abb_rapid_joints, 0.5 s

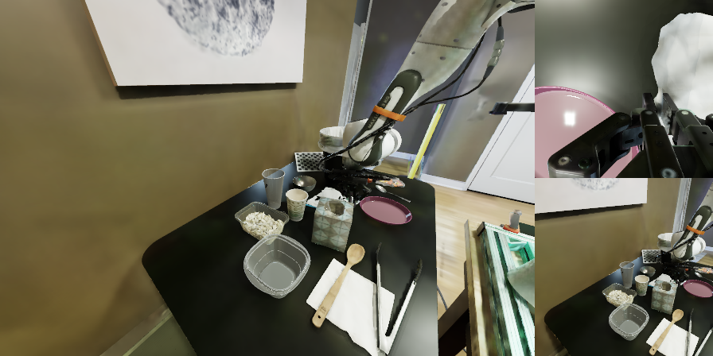R joints -15 30 -2 -132 -4 155 76, 451 -141 44, -15 1 -99, 99 0 -15, 9. Camera 283 536 499, 63 -63 -46, -72 -69 -3
MoveAbsJ [-15.3,30.1,-1.6,-132.5,-4.2,154.7,76.5], vmax, fine, tool0;
g_MoveTo 8.7;

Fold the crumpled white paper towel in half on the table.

MoveAbsJ [-14.2,24.8,-3.1,-136.4,-5.0,150.3,77.4], vmax, fine, tool0;
g_MoveTo 0.0;
